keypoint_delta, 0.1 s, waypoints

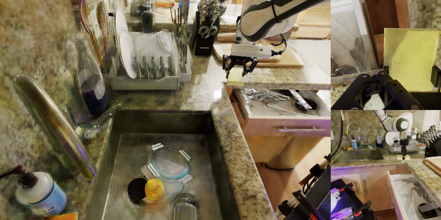R 319 454 709, 1 100 1, -98 1 20, 59. Camera 512, 1 68 73, 100 -2 0

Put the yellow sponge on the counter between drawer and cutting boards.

R622480544445501485547499510
